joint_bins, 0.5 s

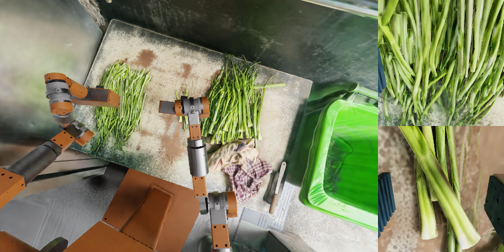R joints 165 -120 -103 -31 4 99 14, 550 80 44, 15 6 -99, 34 -94 0, 54. L joints -127 -83 112 -121 -38 150 -70, 421 357 106, 0 0 -100, 38 -92 0, 70. Camera 427 -11 840, 9 5 -99, 46 -89 0

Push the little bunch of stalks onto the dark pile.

127 128 129 144 128 117 109 155 128 128 128 128 128 128 128 202
